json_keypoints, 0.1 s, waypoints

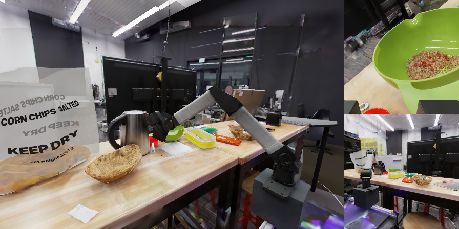R 552 216 50, 80 -52 -31, -60 -68 -41, 18. Camera -103 616 327, 78 -60 -17, -60 -80 3
{"arm": {"points": [456.9, 277.9, 87.3, 563.9, 228.5, 58.1, 541.0, 202.7, 42.5]}}

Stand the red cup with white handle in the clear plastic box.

{"arm": {"points": [454.5, 278.7, 80.9, 562.0, 231.8, 48.6, 537.8, 204.4, 32.6]}}
